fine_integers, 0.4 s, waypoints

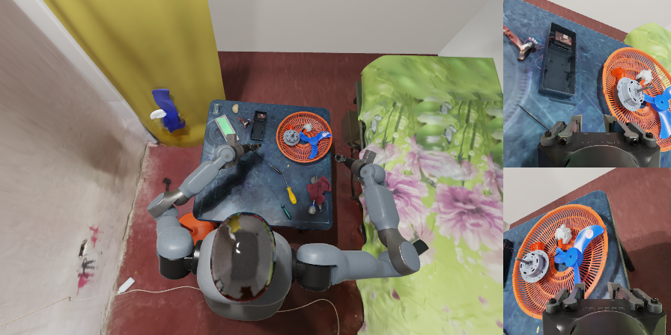R 552 -428 143, 57 30 -76, -8 -91 -42, 33. L 588 -14 119, 52 -51 -69, -11 -84 53, 33. Camera 29 -10 1380, 32 2 -95, 8 -100 1
55180,-42815,14264,-26203,2901,-8050,3293,58797,-1419,11873,24615,618,7332,3254

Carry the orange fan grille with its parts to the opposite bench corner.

64095,-43244,7799,-25783,4748,-6590,3176,68418,-11955,4338,23800,1808,5370,3202
